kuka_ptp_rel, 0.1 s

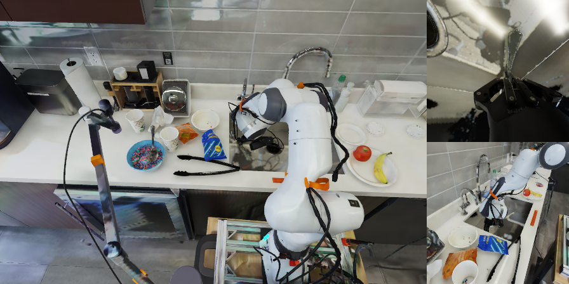R joints 5 57 10 -104 57 169 -80, 608 155 26, 17 32 -93, -57 81 18, 9. Camera -267 249 1131, 62 5 -78, 8 -100 0

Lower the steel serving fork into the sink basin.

PTP_REL {A1 -0.15, A2 0.03, A3 0.13, A4 0.02, A5 0.06, A6 -0.03, A7 -0.17}
GRIP(0.0)
